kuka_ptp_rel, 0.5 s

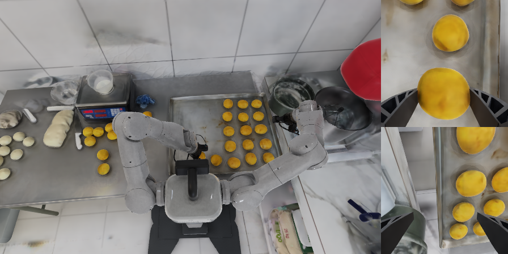R joints -123 37 76 -68 -68 -38 -39, 451 -544 134, 34 14 -93, -1 99 15, 89. L joints 134 84 -132 -124 -117 22 -3, 260 -44 67, 2 -28 -96, -100 -7 1, 71. Camera -164 -6 1200, 49 1 -87, -3 -100 -2

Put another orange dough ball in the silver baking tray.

R: GRIP(89.4)
L: PTP_REL {A1 0.53, A2 0.47, A3 0.60, A4 -0.17, A5 0.29, A6 -1.21, A7 0.98}
L: GRIP(68.3)
